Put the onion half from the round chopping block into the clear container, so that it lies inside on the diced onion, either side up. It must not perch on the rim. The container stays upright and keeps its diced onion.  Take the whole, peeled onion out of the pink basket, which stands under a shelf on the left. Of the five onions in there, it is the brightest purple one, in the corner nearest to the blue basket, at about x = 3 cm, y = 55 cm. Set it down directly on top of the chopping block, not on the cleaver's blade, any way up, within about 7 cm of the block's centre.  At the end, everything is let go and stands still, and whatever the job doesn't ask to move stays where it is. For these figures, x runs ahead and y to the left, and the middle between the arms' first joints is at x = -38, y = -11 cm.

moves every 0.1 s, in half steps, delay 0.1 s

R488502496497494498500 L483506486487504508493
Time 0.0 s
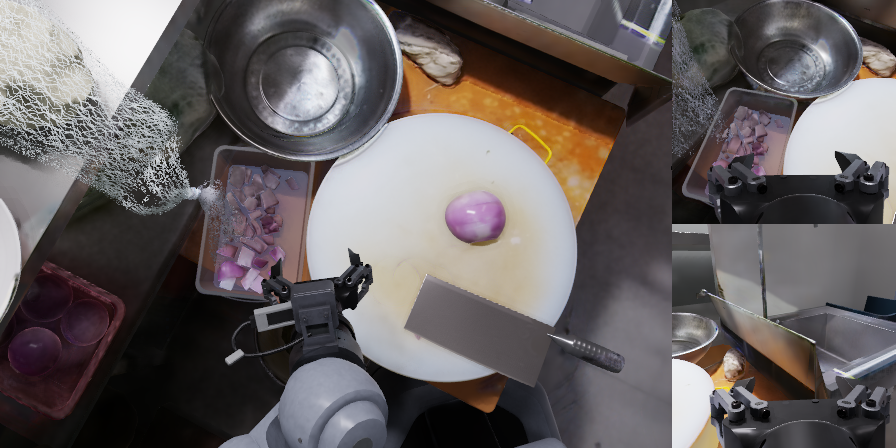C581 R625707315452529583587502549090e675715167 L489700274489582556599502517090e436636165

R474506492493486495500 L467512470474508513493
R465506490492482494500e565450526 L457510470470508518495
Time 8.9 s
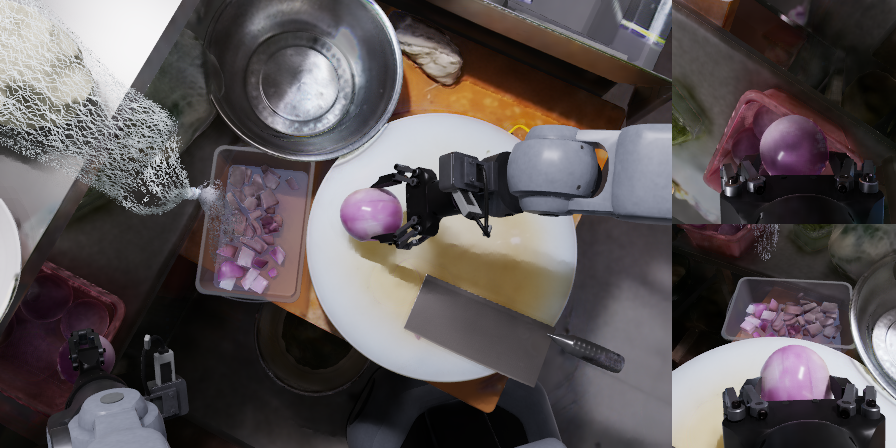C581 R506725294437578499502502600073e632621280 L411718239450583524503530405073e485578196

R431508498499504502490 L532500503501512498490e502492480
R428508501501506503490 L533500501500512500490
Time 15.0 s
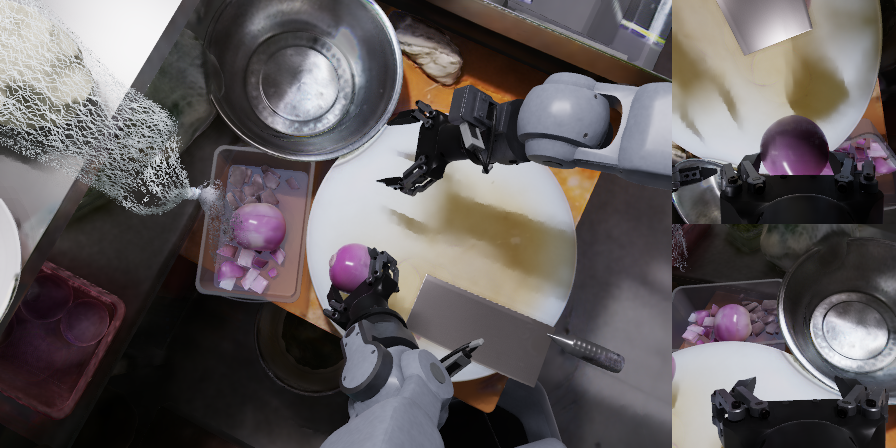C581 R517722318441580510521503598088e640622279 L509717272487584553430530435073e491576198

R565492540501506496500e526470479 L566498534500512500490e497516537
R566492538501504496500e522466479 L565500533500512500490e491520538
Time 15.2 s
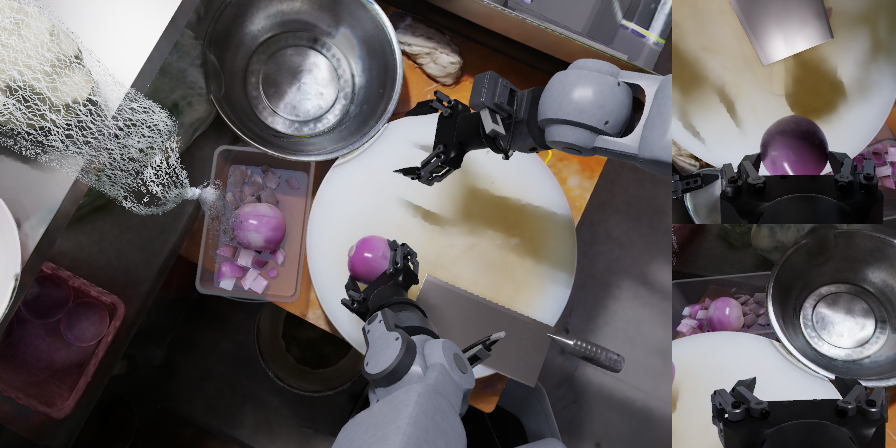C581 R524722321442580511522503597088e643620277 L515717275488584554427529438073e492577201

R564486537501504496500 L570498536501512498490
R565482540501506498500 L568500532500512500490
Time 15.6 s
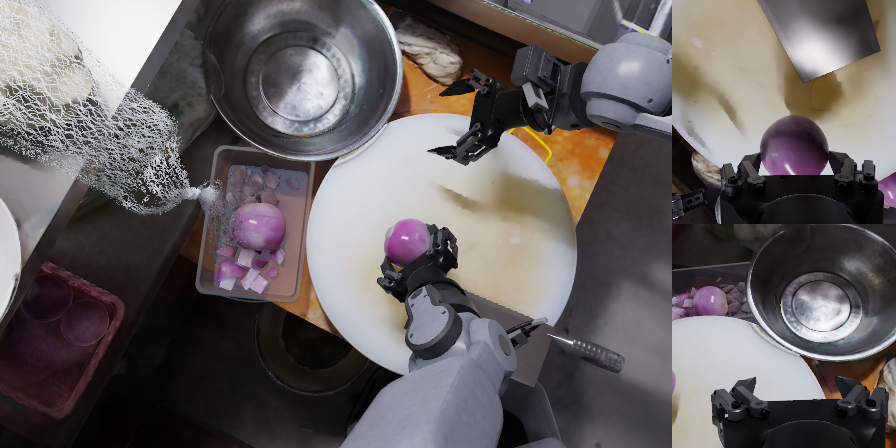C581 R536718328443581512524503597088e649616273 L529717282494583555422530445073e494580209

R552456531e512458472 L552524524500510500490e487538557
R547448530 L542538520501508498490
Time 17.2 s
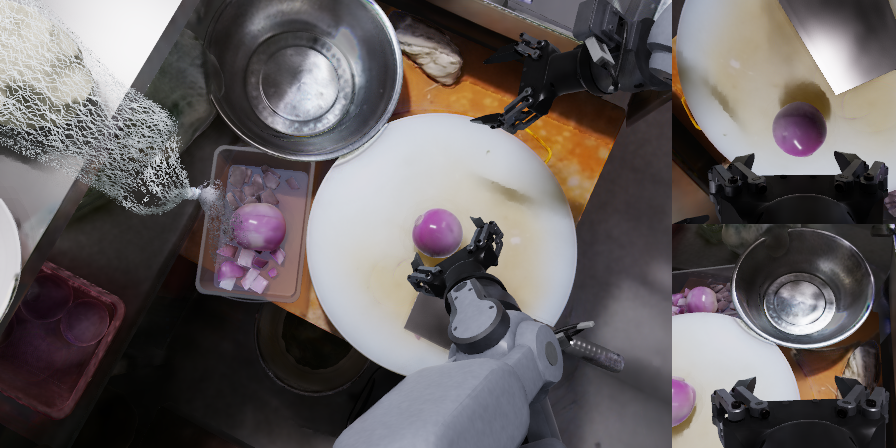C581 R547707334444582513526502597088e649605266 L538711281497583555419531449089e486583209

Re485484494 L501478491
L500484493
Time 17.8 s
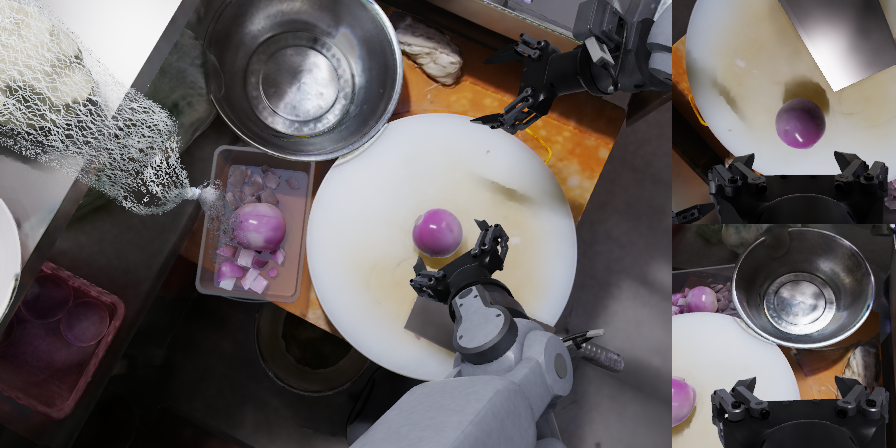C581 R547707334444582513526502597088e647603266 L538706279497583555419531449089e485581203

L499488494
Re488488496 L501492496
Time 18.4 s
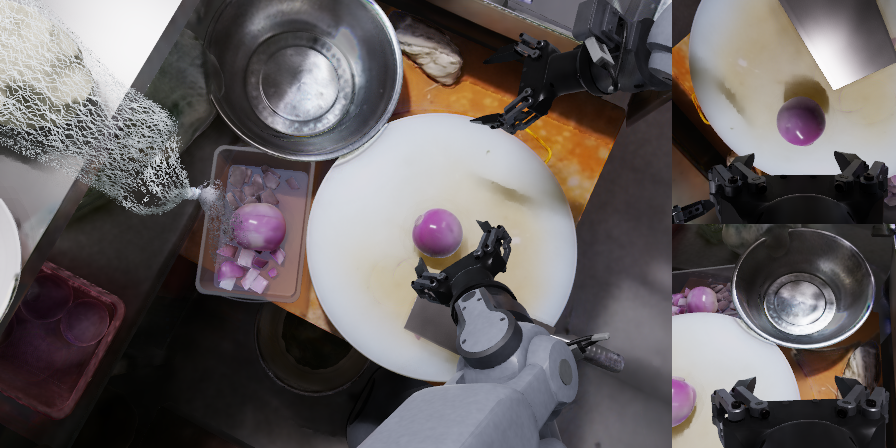C581 R546707334444582513526502597088e646602265 L539704279497583555419531449089e484581202

hold
hold
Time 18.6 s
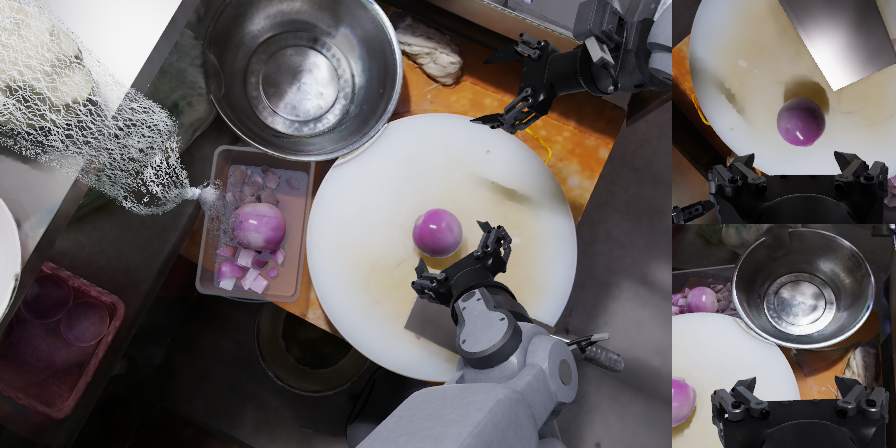C581 R547707334444582513526502597088e646602265 L539704279497583555419531449089e484581202

hold
hold
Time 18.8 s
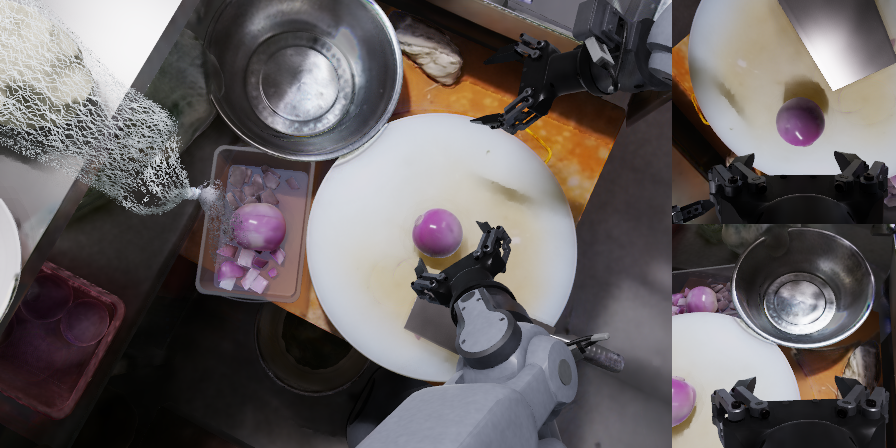C581 R547707334444582513526502597088e646602265 L538704278497583555419530449089e483581202

hold
hold
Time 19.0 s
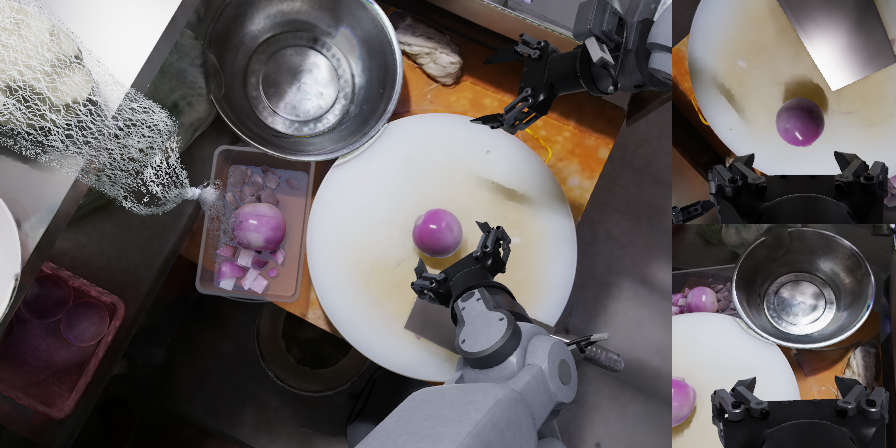C581 R547707334444582513526502597088e646602265 L538704278497583555419530449089e483581202

hold
hold
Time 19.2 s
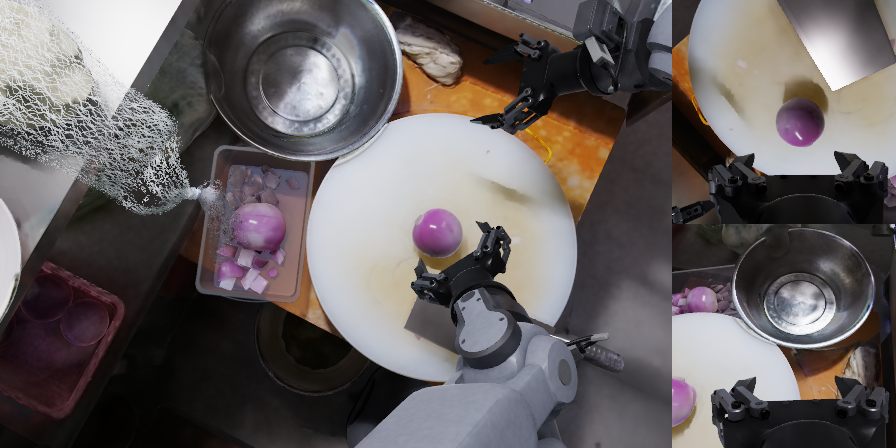C581 R547707334444582513526502597088e646602265 L538704278497583555419530449089e483581202

hold
hold
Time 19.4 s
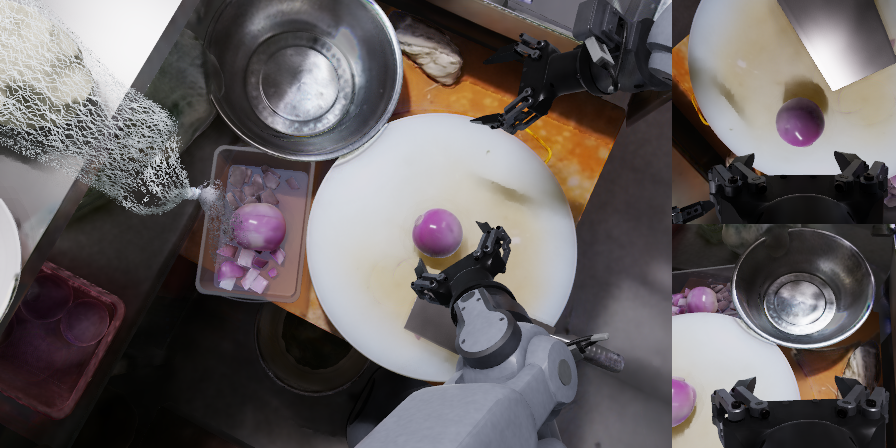C581 R547707334444582513526502597088e646602265 L538704278497583555419530449089e483581202

hold
hold
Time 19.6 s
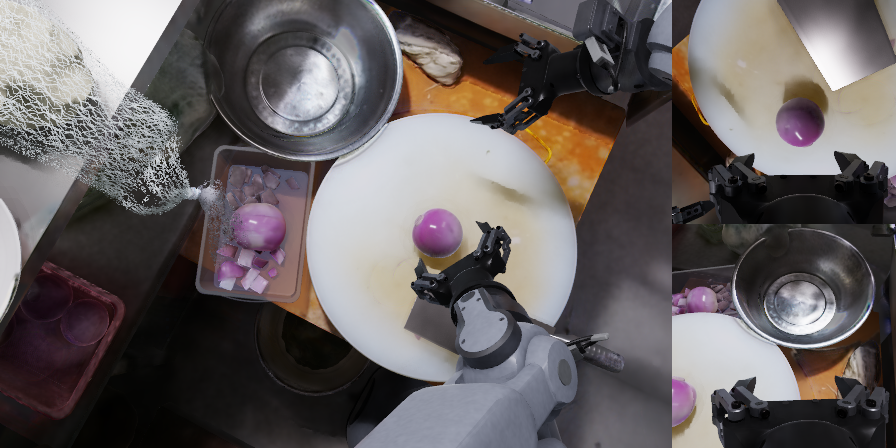C581 R547707334444582513526502597088e646602265 L538704278497583555419530449089e483581202

hold
hold
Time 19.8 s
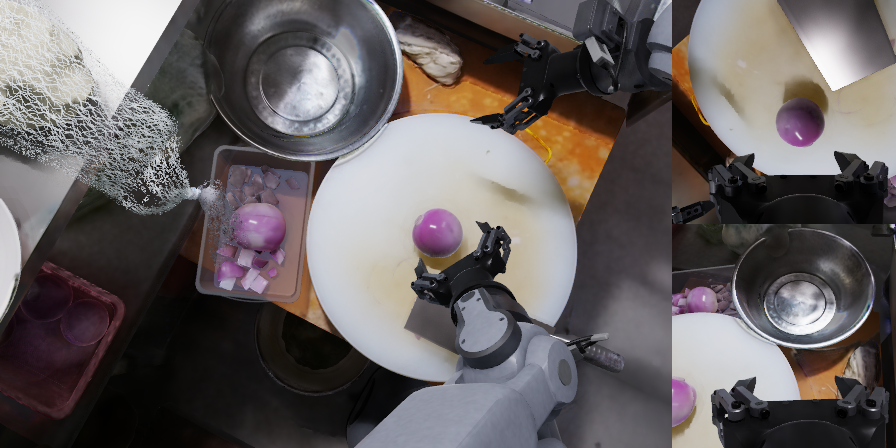C581 R547707334444582513526502597088e646602265 L538704278497583555419530449089e483581202

hold
hold
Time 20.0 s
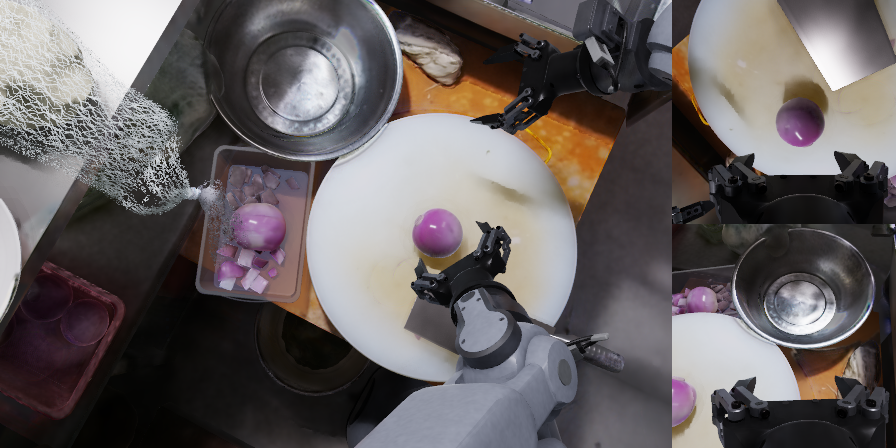C581 R547707334444582513526502597088e646602265 L538704278497583555419530449089e483581202

done
